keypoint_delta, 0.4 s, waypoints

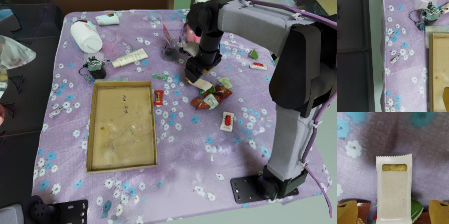R 142 501 390, 2 100 -2, 74 0 67, 61. L -364 240 201, -5 87 49, 99 0 11, 93. Camera 559, 5 90 42, 100 -5 0

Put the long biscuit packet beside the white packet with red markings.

R501546501494500497501500502 L500500500
